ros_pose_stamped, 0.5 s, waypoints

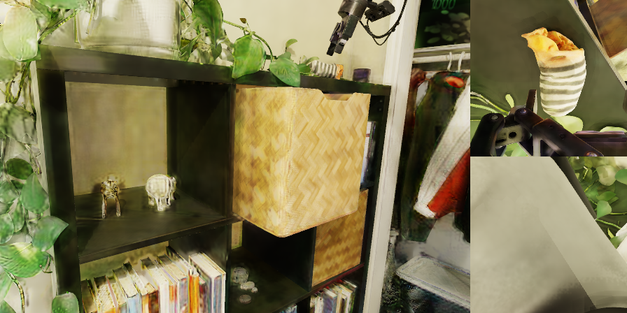R 642 -132 77, 27 18 -95, -75 65 -9, 88. Camera 81 686 -79, 77 -61 -19, -61 -79 3
pose: {position: {x: 0.6424, y: -0.1323, z: 0.0771}, orientation: {x: -0.417, y: 0.894, z: 0.024, w: 0.161}}
gripper: {position: 0.0880}

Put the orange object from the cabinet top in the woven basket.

pose: {position: {x: 0.6607, y: -0.1416, z: 0.0239}, orientation: {x: -0.444, y: 0.878, z: 0.026, w: 0.174}}
gripper: {position: 0.0878}
